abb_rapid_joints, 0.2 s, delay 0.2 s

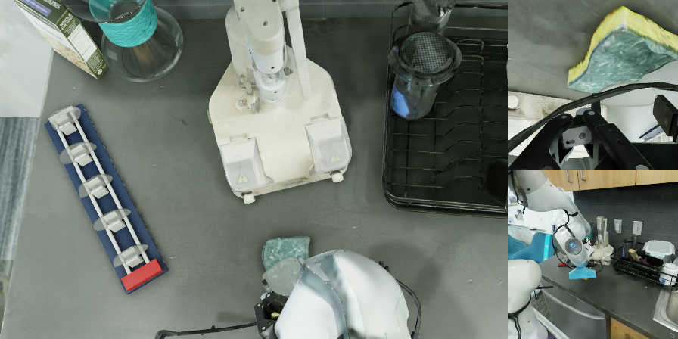R joints 47 -11 -47 -158 113 163 -145, 435 33 61, 55 38 -74, -56 83 1, 56. Camera 323 -10 888, 31 11 -95, 3 -99 -10
MoveAbsJ [47.4,-10.8,-46.8,-157.9,113.1,163.2,-144.9], vmax, fine, tool0;
g_MoveTo 56.2;

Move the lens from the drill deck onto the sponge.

MoveAbsJ [47.3,-5.6,-47.2,-156.4,116.6,159.2,-147.8], vmax, fine, tool0;
g_MoveTo 16.0;
